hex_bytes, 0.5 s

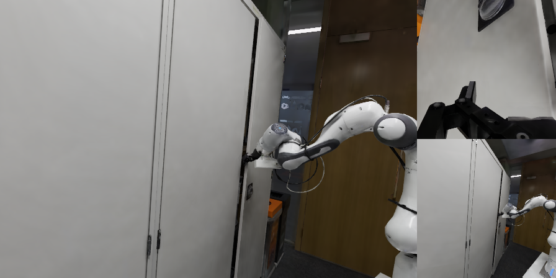R 263 233 1247, -15 64 75, -98 0 -20, 87. Camera 641, 1 9 100, 100 -8 0

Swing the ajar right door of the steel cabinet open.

9B64A85FE840809830012
